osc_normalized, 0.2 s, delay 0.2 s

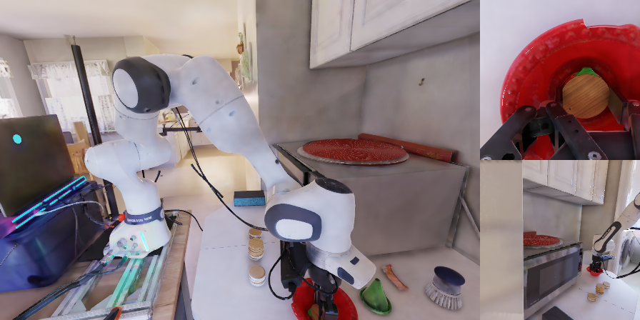R 520 -299 18, 0 0 -100, 22 97 0, 50. Camera 320 -645 523, 5 96 -28, 100 -6 -5

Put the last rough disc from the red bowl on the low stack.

[-0.048, 0.077, 0.223, 0.003, 0.001, -0.173, 0.21]
